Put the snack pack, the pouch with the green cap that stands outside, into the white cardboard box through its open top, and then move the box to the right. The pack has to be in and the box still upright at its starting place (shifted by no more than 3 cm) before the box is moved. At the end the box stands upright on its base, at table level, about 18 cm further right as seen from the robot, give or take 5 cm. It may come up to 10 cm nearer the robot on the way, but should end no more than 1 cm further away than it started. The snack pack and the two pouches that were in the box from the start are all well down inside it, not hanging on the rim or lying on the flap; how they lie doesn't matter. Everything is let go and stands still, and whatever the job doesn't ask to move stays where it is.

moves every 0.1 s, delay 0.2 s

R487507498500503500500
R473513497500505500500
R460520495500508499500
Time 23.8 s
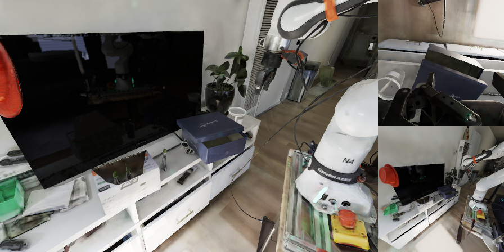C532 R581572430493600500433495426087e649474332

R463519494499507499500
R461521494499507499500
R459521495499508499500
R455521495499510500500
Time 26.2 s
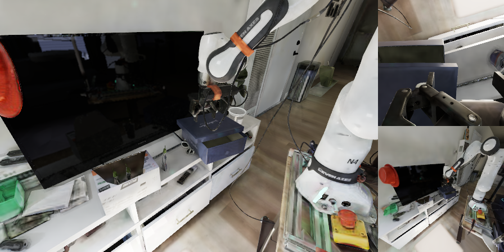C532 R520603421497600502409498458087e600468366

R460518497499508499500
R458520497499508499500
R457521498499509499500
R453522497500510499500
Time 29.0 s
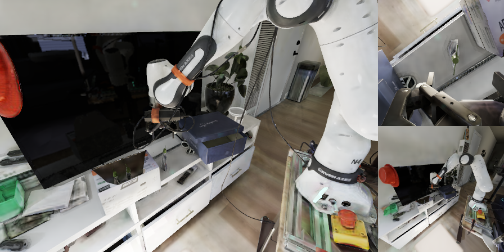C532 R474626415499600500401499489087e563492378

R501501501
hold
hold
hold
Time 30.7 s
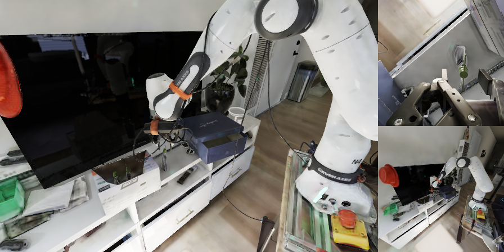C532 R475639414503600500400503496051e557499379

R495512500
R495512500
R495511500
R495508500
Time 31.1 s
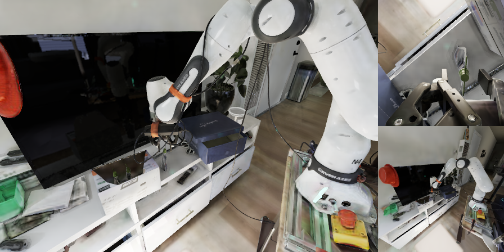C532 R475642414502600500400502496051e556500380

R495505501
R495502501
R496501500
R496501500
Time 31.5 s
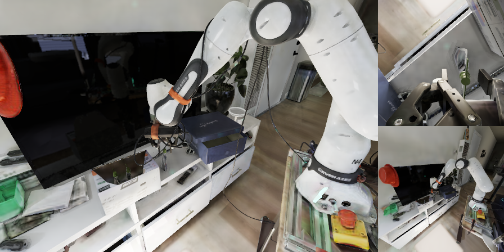C532 R475644414502600500400502496051e555502380

R496501500
R498501499
hold
hold
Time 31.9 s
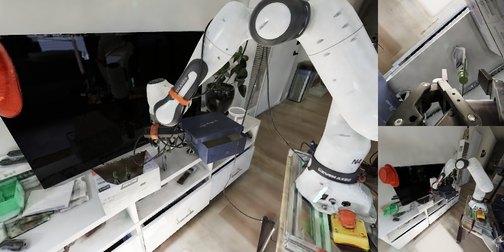C532 R474644414501600501400501496051e555502380

R501500498
R501500498
R502499499
R502499499
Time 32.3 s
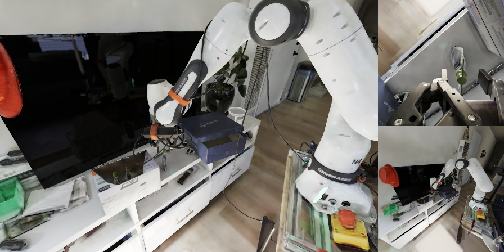C532 R474645414500600500400500497051e555502380

R502499499
R502499500
hold
hold
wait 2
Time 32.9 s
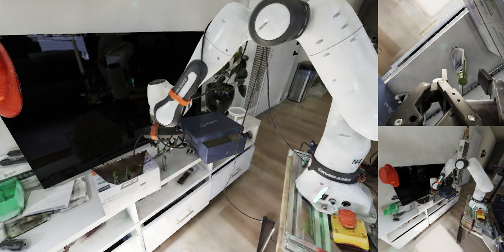C532 R474645414500600500400500497051e555502380

hold
R500498499500500500460
R500498499500500500460
R500498499500500500460
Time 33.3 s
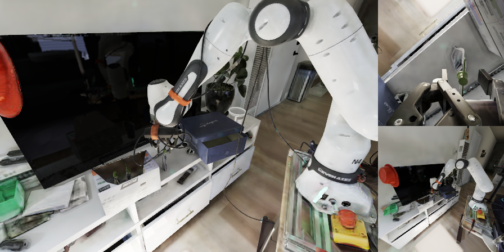C532 R474645414500600500400500496050e555502380

R501498499500500500463
R501499499500500500473
R501499499500500500483
R500499500500500500490
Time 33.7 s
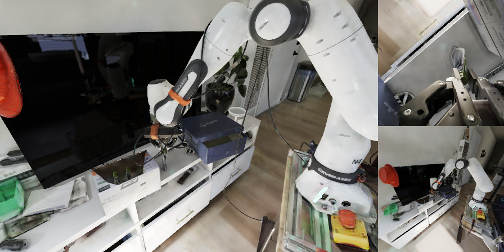C532 R474645414500600500400500496017e555502380

R500499500500500500490
R500499500500500500490
R500500500
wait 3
R499477500
R499454500500499500490
R501433500
R504421499500497499490
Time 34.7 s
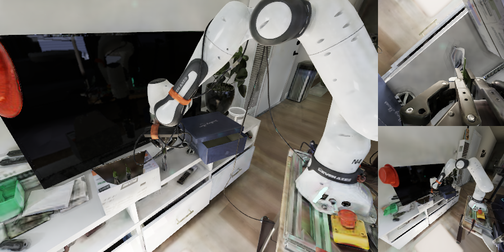C532 R474643414499600500400499496011e556500379

R507417496499497498490
R509419493499497498490
R512434475502495500490
R514448459506493502490
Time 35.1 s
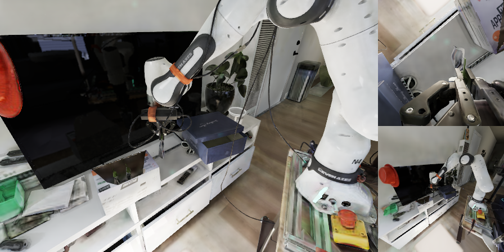C532 R472621415498600501400499494011e564490376

R516471448508492502490
R518487446510493502490
R516497451511494504490
R512501470509496503490
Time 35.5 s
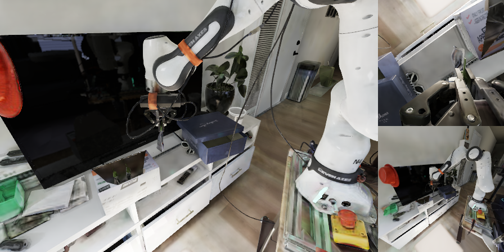C532 R474605403496600504401497487011e573480369

R511501473509496504490
R509499473509496504490
R508498466510496505490
R505497473508497504490
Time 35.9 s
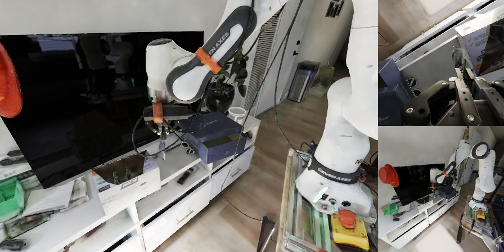C532 R478606390493599511402495480011e578476363

R502496469509496505490
R499495468510495506490
R498496464512494507490
R488496462511494506490
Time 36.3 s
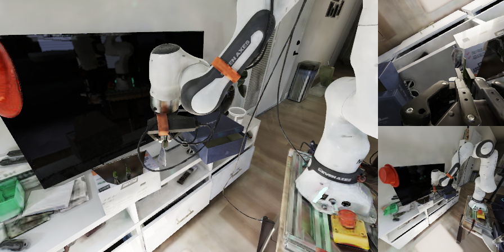C532 R480606379489598518403493475011e582474360

R477496464510495505490
R467496468510495505490
R456494477510495505490
R447494484511495504490
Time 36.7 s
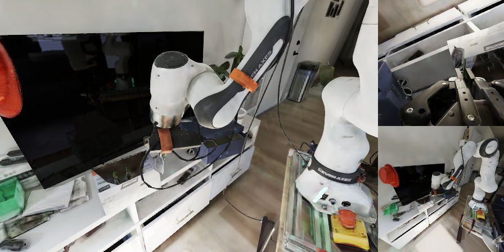C532 R479606366482595525406491467011e582473356

R446495491511496503490
R447491507509498502490
R450487522507500501490
R458487527505501501490
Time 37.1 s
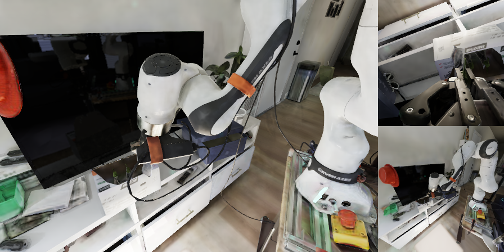C532 R469603359477593530409490460011e579475353

R461486535503500499490
R464488540501500498490
R469492534
R468498536494500493490
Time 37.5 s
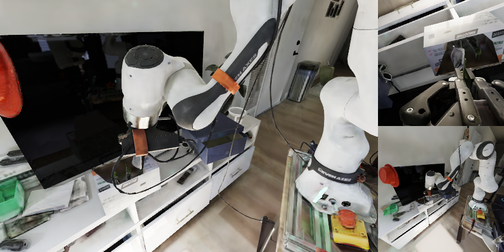C532 R460598365476591533409490460011e575477354

R468503537489500490490
R470505530489500490490
R467507532488499490490
R467510529488499490490
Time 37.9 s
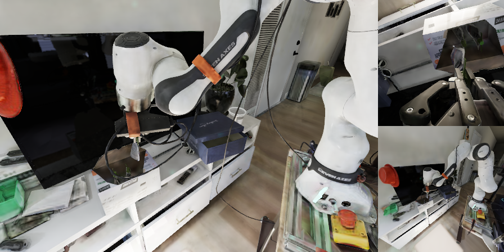C532 R455596375481595526408492461011e572479357

R468510527487499490490
R472509520491500493490
R473509518492500494490
R476509515492500494490
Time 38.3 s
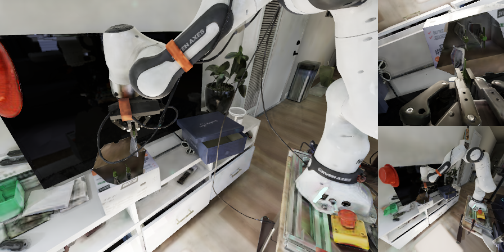C532 R451596384490598515408496462011e566485363

R478508513492500494490
R480507514493500495490
R481506514494500496490
R483506513494500496490
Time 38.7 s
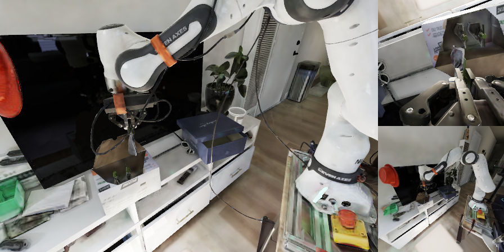C532 R447597388495599508408498462011e561490366

R484506512494500496490
R485506512494500496490
R485507512495501497490
R487507510496501498490
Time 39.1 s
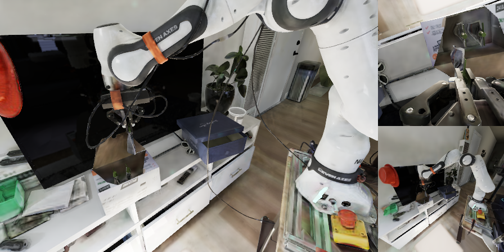C532 R445597390498600504408499461011e558494368

R489507507497501498490
R491506505
R492505504
R493504505
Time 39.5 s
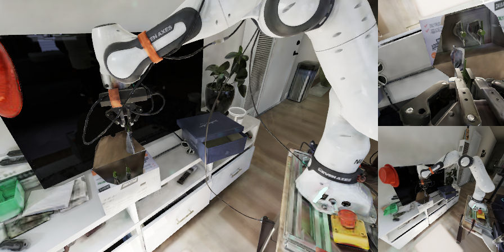C532 R443598392499600502408500461011e556497370

R494504505
R494504506
R493502505
R494499503
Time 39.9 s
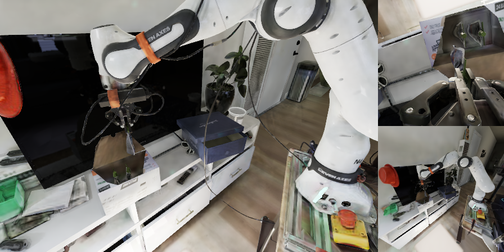C532 R443599392501600500408501462011e554499371

R496497501
R498496499
R500497499
R502499500
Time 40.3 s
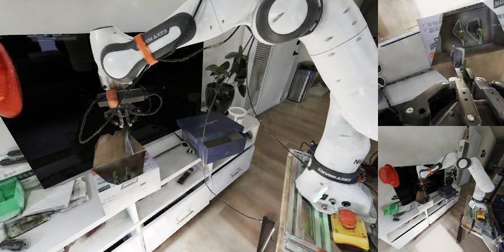C532 R441600393501600499407500462011e553501372

R503500500
R503500500
R503500500
R503500500
R503500500
R503500500
R503500500
R503500500
R502499501
R502499501
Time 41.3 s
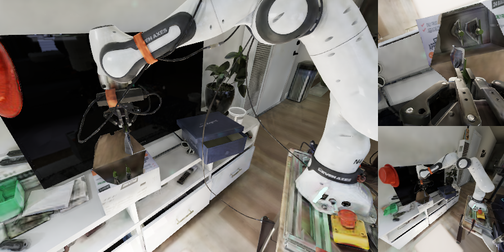C532 R441599393500600499408500462011e553501372

R501498501
R501498501
R501498501
R501499502
hold
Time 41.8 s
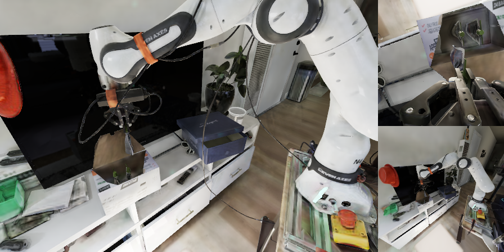C532 R441599393501600499408500462011e553501372

hold
hold
hold
hold
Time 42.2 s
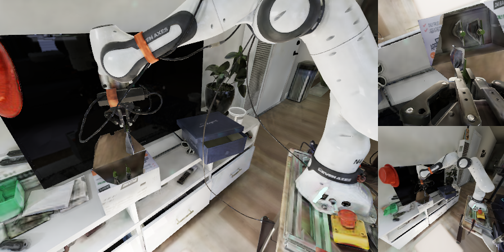C532 R442599393501600500408501462011e554500372

hold
R500507496
R502514491500499501490
R504520487
R506523486
R506522489500499500490
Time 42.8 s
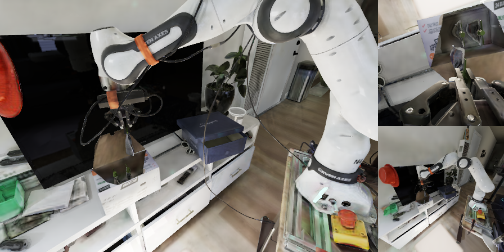C532 R442600392500600500408500461011e554500371

R504520493
R502518497
R500518499
R499520500
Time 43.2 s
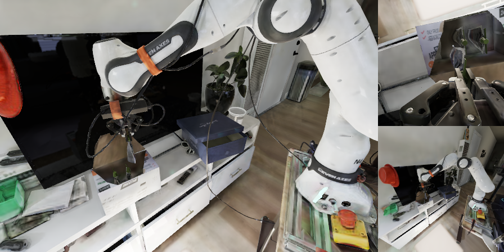C532 R444608388500600500409500459011e553500370

R497522500
R496524500
R495525500
R495529500
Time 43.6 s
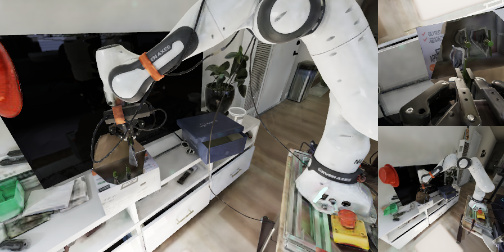C532 R445612388500600500409500459011e553501371

R495533500
R495540500
R495546500
R495536500
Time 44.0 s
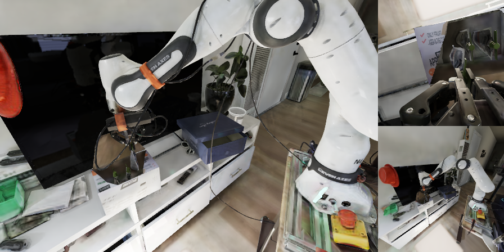C532 R445618388500600500409500459011e552503371

R495535500
R494531500
R494529500
R494523500
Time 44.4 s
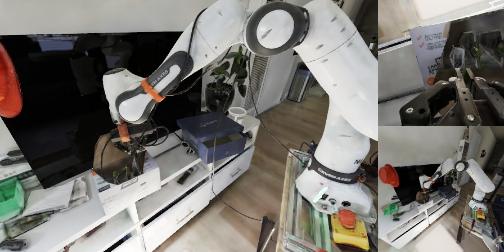C532 R446630388501600500409500459011e549508372

R493521500
R493519501
R493518501
R492517501
